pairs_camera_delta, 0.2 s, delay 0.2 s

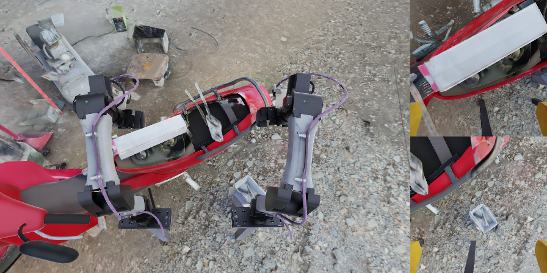R 253 -60 784, -1 7 100, 100 -3 1, 93. L -285 -52 792, 2 11 99, 100 0 -2, 93. Camera 1544, 0 -53 -85

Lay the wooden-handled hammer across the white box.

L: position x=-41 y=+12 z=+3 rotation rx=+0.0 ry=-0.7 rz=-3.7 grip=-6
